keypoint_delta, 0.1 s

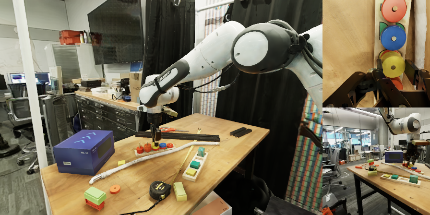R -41 383 752, 0 100 0, 28 0 -96, 35. Camera 432, -1 25 97, 100 3 0

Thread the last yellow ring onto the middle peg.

R500496500509500467489500534
